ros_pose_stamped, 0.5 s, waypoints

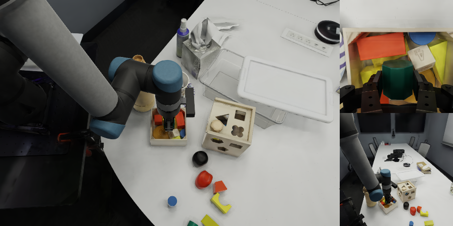R 464 -42 64, 0 1 -100, -6 -100 -1, 35. Camera 446 -373 791, 3 45 -89, 100 -7 0
pose: {position: {x: 0.4639, y: -0.0417, z: 0.0641}, orientation: {x: -0.999, y: 0.032, z: -0.001, w: 0.004}}
gripper: {position: 0.0354}

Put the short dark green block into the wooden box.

pose: {position: {x: 0.4638, y: -0.0417, z: 0.0888}, orientation: {x: -0.999, y: 0.031, z: -0.003, w: 0.001}}
gripper: {position: 0.0562}
